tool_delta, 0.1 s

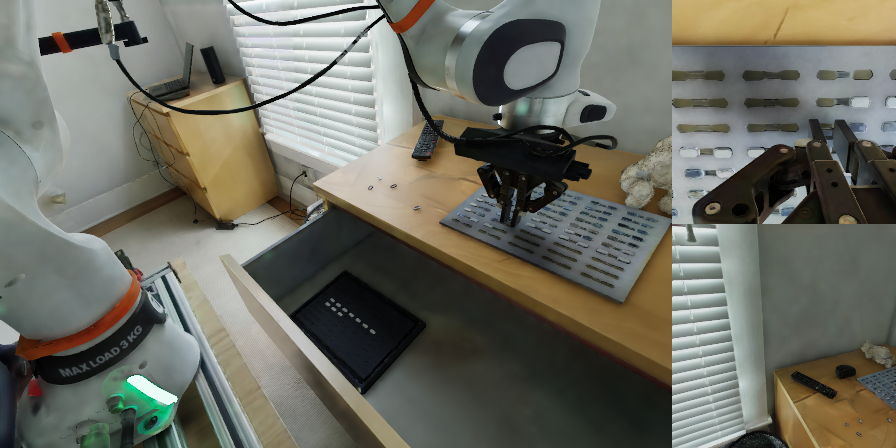R 244 381 456, 0 100 1, -65 -1 76, 14. Camera 407, -10 60 79, 99 16 0

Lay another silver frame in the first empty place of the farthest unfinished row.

R502500506500500500490
